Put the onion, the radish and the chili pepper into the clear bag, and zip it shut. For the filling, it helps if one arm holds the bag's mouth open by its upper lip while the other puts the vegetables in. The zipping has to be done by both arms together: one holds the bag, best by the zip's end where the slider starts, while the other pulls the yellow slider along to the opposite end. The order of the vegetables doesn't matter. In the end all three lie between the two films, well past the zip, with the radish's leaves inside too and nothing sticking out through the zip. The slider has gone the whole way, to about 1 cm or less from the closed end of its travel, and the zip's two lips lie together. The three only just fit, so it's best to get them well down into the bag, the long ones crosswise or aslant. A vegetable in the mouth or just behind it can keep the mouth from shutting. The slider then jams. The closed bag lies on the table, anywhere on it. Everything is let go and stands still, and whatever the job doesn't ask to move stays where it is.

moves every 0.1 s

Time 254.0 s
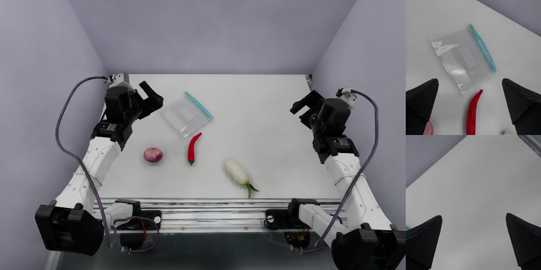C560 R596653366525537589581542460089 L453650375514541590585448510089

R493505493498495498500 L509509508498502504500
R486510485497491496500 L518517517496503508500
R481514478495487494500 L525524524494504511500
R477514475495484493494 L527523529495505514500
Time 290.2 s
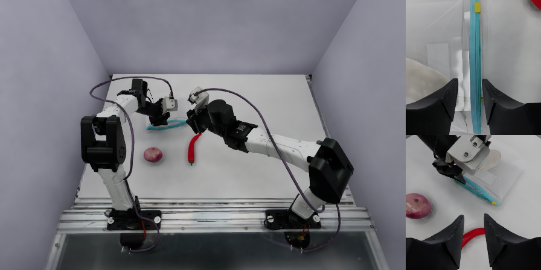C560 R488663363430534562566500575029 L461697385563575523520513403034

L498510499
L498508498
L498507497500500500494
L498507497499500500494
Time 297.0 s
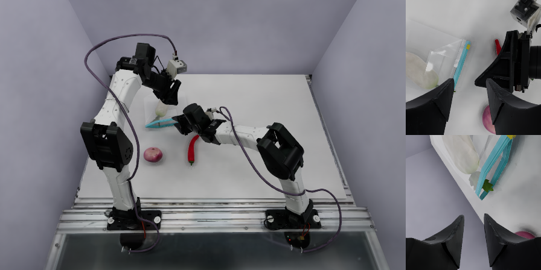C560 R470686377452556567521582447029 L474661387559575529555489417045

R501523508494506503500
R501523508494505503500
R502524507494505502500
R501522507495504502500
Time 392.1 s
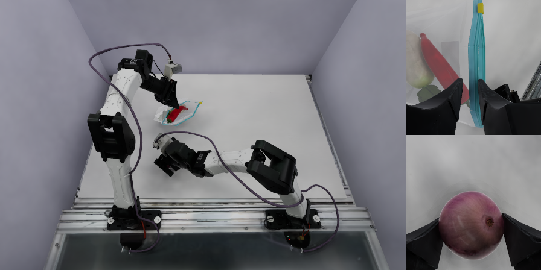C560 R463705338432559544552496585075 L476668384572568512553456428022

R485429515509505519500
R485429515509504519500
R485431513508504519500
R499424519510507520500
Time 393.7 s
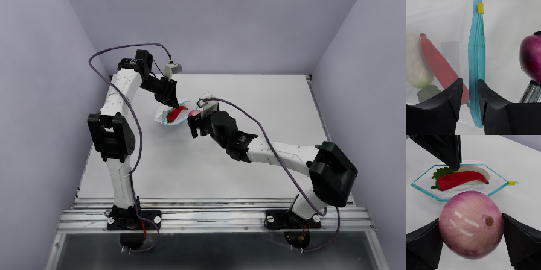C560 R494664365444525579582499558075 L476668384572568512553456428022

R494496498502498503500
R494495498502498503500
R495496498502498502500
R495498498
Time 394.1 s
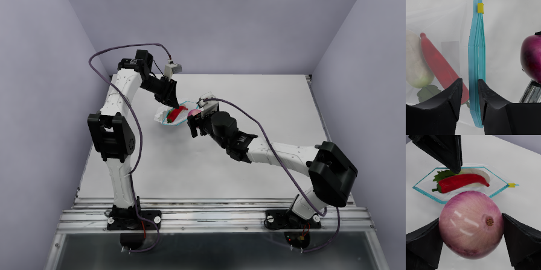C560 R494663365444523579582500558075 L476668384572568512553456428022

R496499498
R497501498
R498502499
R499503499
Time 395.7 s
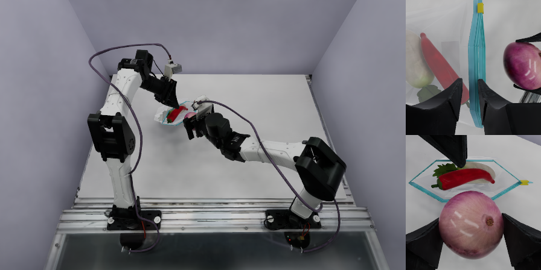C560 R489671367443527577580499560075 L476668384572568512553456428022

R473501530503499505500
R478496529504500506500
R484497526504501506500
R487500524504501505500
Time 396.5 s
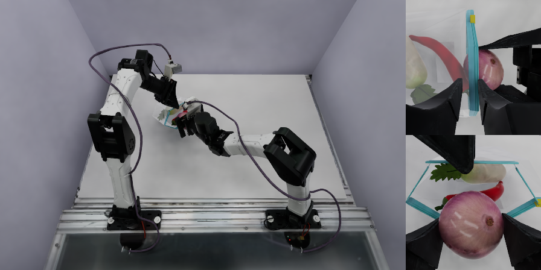C560 R480682375441527576579500561075 L476668384572568512553456428022

R492488518504501505500
R492488518504501504500
R493491518503501504500
R494492517503501503500
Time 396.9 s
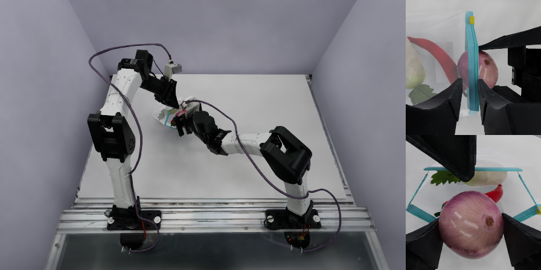C560 R479683378441526577579500561075 L476668384572568512553456428022

R494493518503502503500
R495492516503502503500
R496491514503501503500
R497489512503501503500
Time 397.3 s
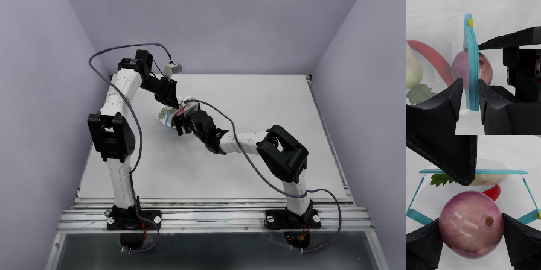C560 R478684379441526577579500561075 L476668384572568512553456428022

R498488512503501503500
R498488512502502503500
R498488512502502503500
R499489510502501503500
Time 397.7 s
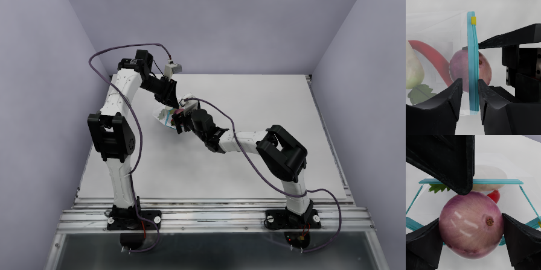C560 R477682381441523577580500560075 L476668384572568512553456428022

R500494506
R500498502
hold
hold
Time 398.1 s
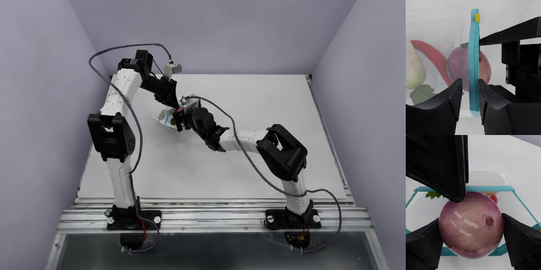C560 R477681382441522578580501560075 L476668384572568512553456428022

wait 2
R497501501
R496502504
R496503505
R497502503
hold
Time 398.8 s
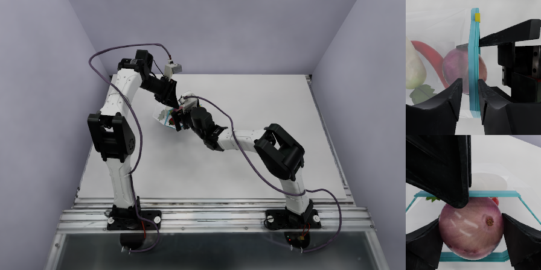C560 R476682383441522578580501560075 L476668384572568512553456428022

hold
hold
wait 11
R500500500500500500514
R501500500500500500514
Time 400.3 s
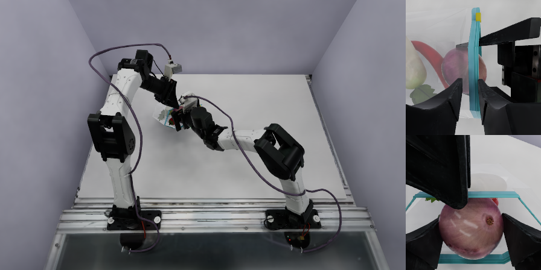C560 R476682383441522578580501560082 L476668384572568512553456428022

R500500500500500500512
hold
hold
hold
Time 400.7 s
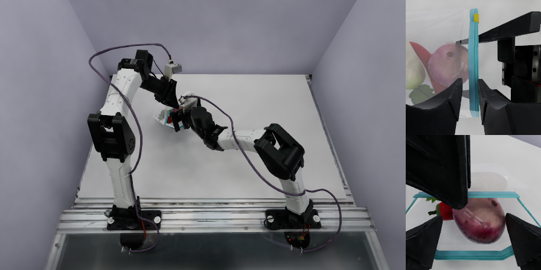C560 R476682383441522578580501560088 L476668384572568512553456428022

hold
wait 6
R509494489
R517488478
R519487475
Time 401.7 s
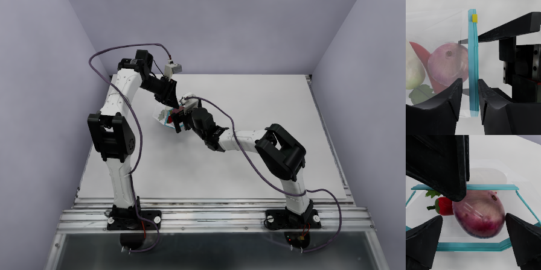C560 R477683382441523577580501560088 L476668384572568512553456428022

R522478471499500501500
R523473473498501503500
R523481477490501504496 L499499497498500500500
R522489482482500506500 L499497494496500499500
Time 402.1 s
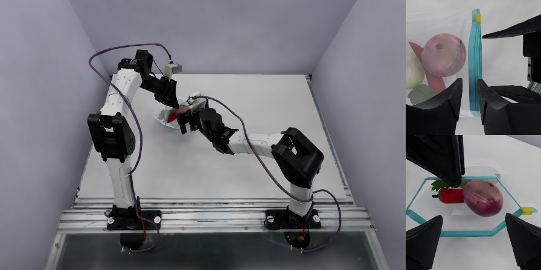C560 R484674376441523577580505560086 L476668384572568512553456428022

R520497488476500507494 L498496491494500498500
R520504491472499508495 L498495489492500498500
R519502494471499509492 L498496488491500497500
R515495493471498511494 L497495487490500496500
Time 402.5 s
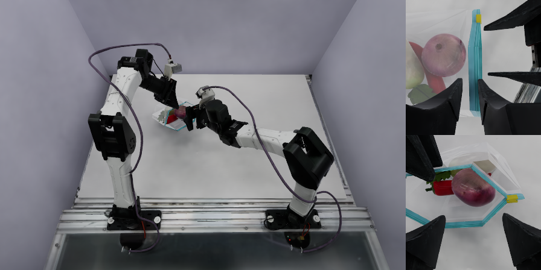C560 R490676377440537571580523555078 L476667382573568508553452430022

R512489491471498511493 L497495486490500496500
R511488489471497512495 L496494486490500496500
R512488488471497512493 L496494486490500496500
R513491487471497511495 L497494485490500496500
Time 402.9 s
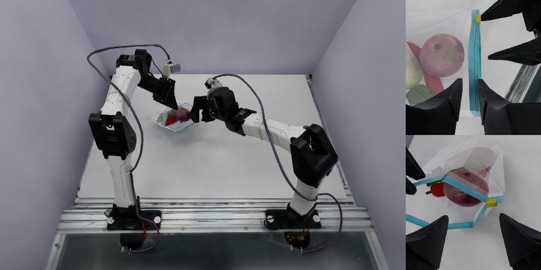C560 R494674378436547560577545546071 L475666380574567504552447434022

R513492487471497511493 L497495485490500496500
R511492487471497511495 L497494485490500495500
R511495487470497511493 L497495488493500496500
R511500487469497510495 L497496491495500496500
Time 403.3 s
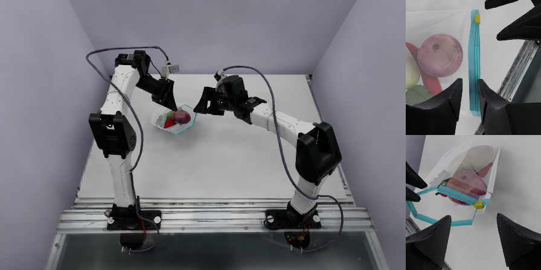C560 R498670379431552550571560536064 L475665378575566500552442437022

R511506487468496509493 L498497494496500497500
R510511486466496508495 L499497494497500497500
R510512485466496508493 L499497495497500497500
R510509485466496509495 L499498496498500498500
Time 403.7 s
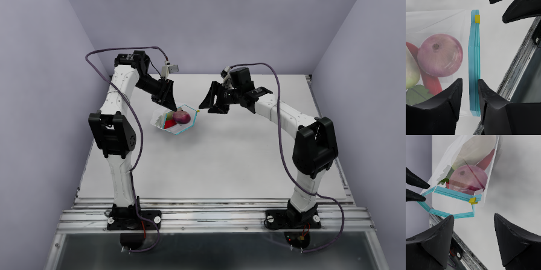C560 R503668380425556535564575517055 L475665377576565500551440438022

R511506484467496510493 L499498496
R511504485467496510495 L499499497
R510504486466496510492 L500499498
R509503487466496510495
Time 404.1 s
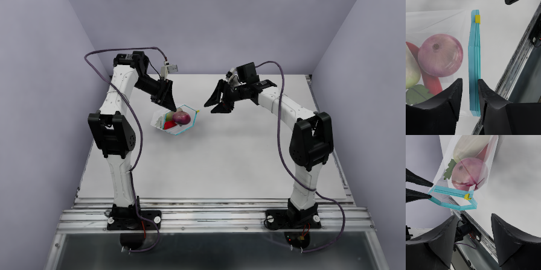C560 R507668381419556520556583497047 L474664376576564499550439439022

R507504488466496510493
R506504488466496510500
R504504490466496511493
R502504491465496511495
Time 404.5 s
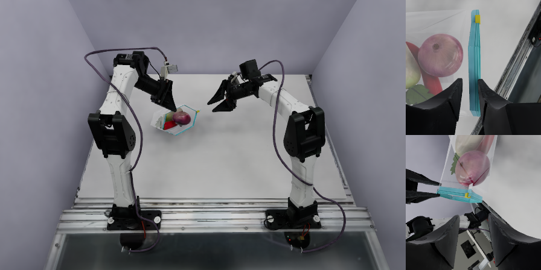C560 R509669383414551506549584477040 L474664376577564499550439439022

R501504493466496511492
R500503493468496510495
R500501492472496509500
R499499491473497508495
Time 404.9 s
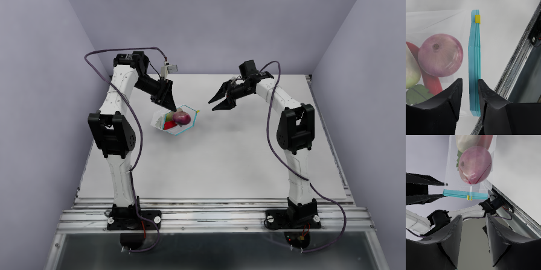C560 R510671386411545494543581460034 L474664376577564499550439439022

R499498492474497508500
R500499494474498508500
R500500493477498507500
R501500491481498505500
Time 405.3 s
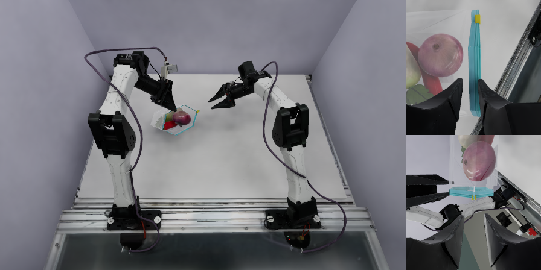C560 R509671388409538488539576448030 L474664376577564499550439439022

R501498490486498503500
R500496490490498503500
R500497490491498503500
R500499491491498502500
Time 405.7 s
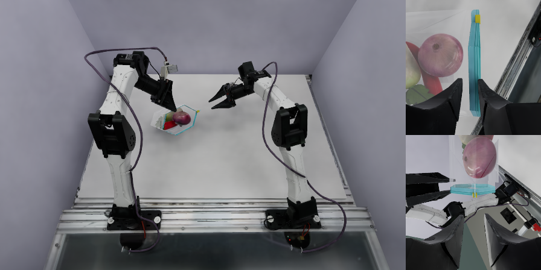C560 R510670387408536485538574445030 L474664376577564499550439439022

R500500492492499502500
R500502494494499501500
R500502497497500501500
R500503498
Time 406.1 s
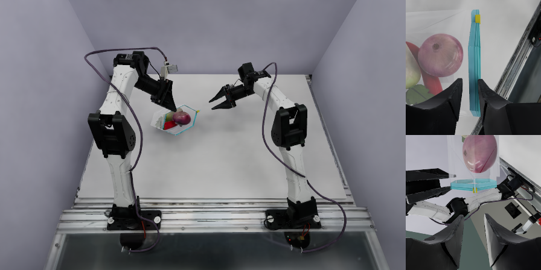C560 R510670385408534483537572441030 L474664376577564499550439439022

R500504498
hold
hold
R499496502
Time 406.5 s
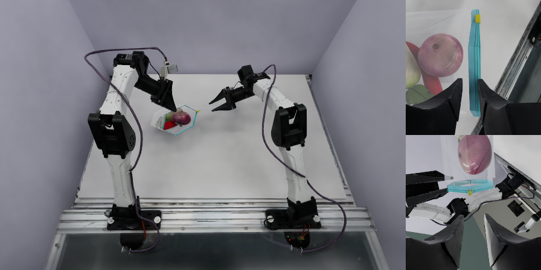C560 R510671385408534482538570439030 L474664376577564499550439439022

R499495501
R500495501
R500495500
R500496500
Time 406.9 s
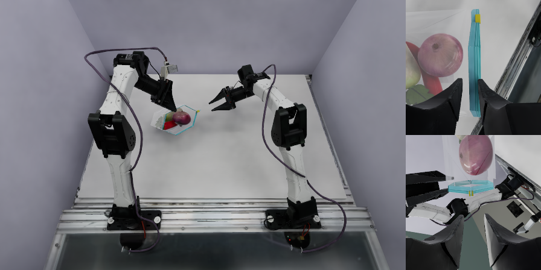C560 R510671385408534482537571440030 L474664376577564499550439439022

R500496500
R488500499501499500495
R478503498501499499495
R475505498
R472509497500499499500
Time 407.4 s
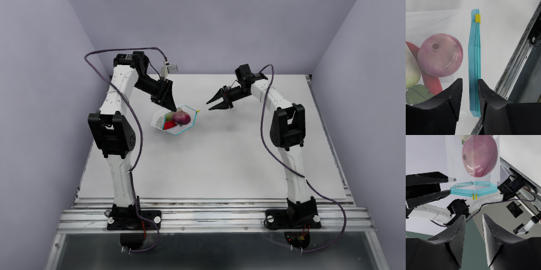C560 R506671385407533482537572441025 L474664376577564499550439439022

R475511498
R480511501
R485512503501501498500
R490513503
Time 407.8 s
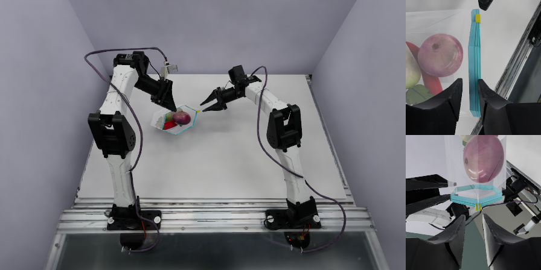C560 R500671384407532481537572442025 L474664376577564499550439439022

R490513502
R490515501499501497500
R489516501499501497500
R488516500499501497500
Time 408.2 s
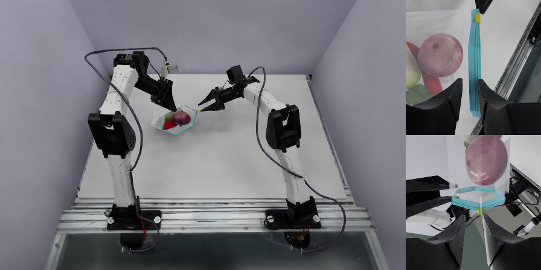C560 R498671384407532481537573442025 L474664376577564499550439439022

R488517500499501497500
R491517501499501497500
R492514501500501497500
R493513500
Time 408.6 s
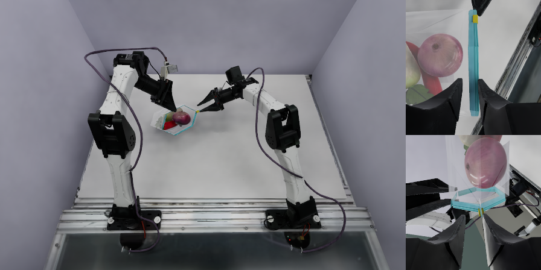C560 R497673384407532482537572441025 L474664376577564499550439439022

R493513500
R493512499
R493512499
R494511499
